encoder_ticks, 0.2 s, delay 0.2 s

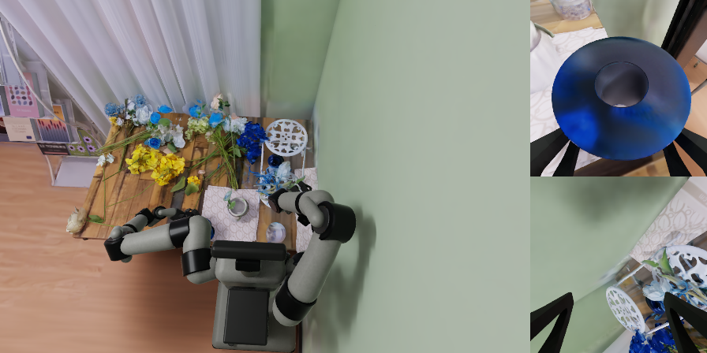R joints -140 24 -128 -125 -42 -25 -55, 313 -172 321, 56 -53 -64, -33 56 -76, 89. L joints -3 82 -37 -91 21 -51 -71, 224 267 81, -27 -78 -56, -94 33 0, 71. Camera -160 -37 1362, 46 1 -89, 6 -100 2
456,2322,592,628,1569,1760,1427,89,2011,2977,1626,1007,2285,1472,1246,71

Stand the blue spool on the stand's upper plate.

456,2322,592,628,1569,1760,1427,90,2002,2981,1625,1006,2299,1472,1232,55
